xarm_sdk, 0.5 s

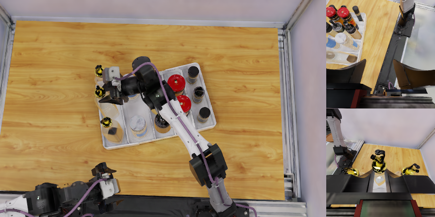R 360 122 279, -17 97 -18, 99 17 -2, 29. L 76 59 224, 27 -82 -51, -95 -31 0, 90. Camera 17 -92 1465, 25 1 -97, 3 -100 0
right.set_servo_cartesian([359.6, 121.5, 278.6, -173.1, -79.4, 92.7])
right.set_gripper_position(277)
left.set_servo_cartesian([75.9, 59.3, 223.8, -179.8, -59.3, -71.9])
left.set_gripper_position(848)

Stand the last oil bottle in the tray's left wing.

right.set_servo_cartesian([359.9, 122.0, 234.5, -178.7, -79.9, 98.5])
right.set_gripper_position(159)
left.set_servo_cartesian([76.0, 59.1, 224.1, -179.8, -59.5, -71.9])
left.set_gripper_position(850)
